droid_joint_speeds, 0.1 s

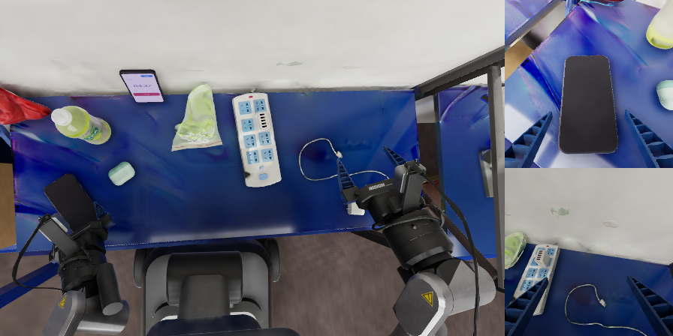R joints 19 -21 -34 -142 123 -71 70, 338 -322 241, 79 20 -58, 25 -97 0, 101. L joints 38 24 -26 -128 -40 57 16, 202 319 30, 58 40 -71, 57 -82 -1, 95. Camera 297 -15 870, 3 -12 -99, 0 -99 12

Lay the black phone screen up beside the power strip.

[0.00, 0.00, 0.00, 0.00, 0.00, 0.00, 0.00, 0.00, -0.06, 0.00, 0.02, 0.07, 0.02, -0.02, -0.01, 0.06]
